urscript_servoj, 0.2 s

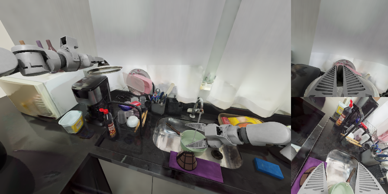R joints -85 -58 20 -124 2 -4 47, 475 -213 370, 52 56 -64, 83 -16 54, 99. L joints 0 83 38 -114 -111 24 19, 742 262 706, 91 -31 -27, -24 -93 27, 16. Base. Camera 60 25 894, 84 -2 -54, -3 -100 -1
servoj([-1.4780, -1.0091, 0.3538, -2.1686, 0.0299, -0.0765, 0.8237]) # right
rq_move(44) # right
servoj([0.0078, 1.4413, 0.6577, -1.9904, -1.9384, 0.4140, 0.3321]) # left
rq_move(220) # left
set_base([0.000, 0.000, 0.0000])

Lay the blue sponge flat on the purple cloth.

rq_move(42) # right
rq_move(255) # left
set_base([-0.003, -0.009, 0.0190])
